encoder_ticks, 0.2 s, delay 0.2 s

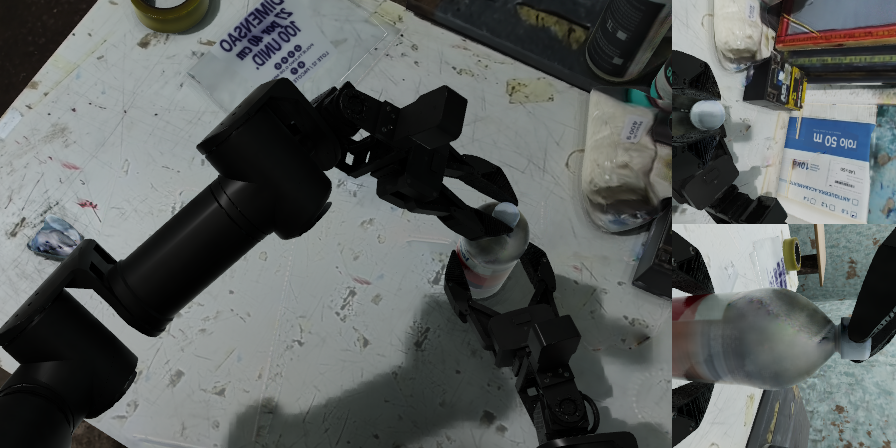R joints -23 -19 42 -70 -25 -6 12, 589 6 88, 74 65 -21, 66 -75 1, 77. L joints -44 20 -29 -84 3 39 -66, 577 -4 226, 19 -82 -53, -97 -22 0, 29. Camera 169 13 1113, 33 16 -93, 44 -90 0
1781,1831,2531,1254,1760,1979,2179,77,1547,2274,1714,1096,2086,2488,1301,29

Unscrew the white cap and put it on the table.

1825,1852,2522,1190,1776,2019,2044,36,1671,2227,1786,872,2058,2718,1503,0
